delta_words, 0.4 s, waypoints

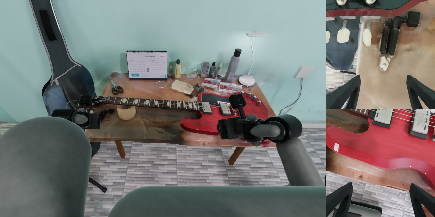R 248 493 380, -12 77 63, 98 0 19, 72. L -330 591 481, -4 80 59, 100 3 3, 60. Base. Camera 642, 0 72 69, 100 0 0

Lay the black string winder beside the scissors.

R right 0 tipaway 0 close 1 L right 15 up 1 away 22 tipaway 7 ccw 9 tipright 1 open 1
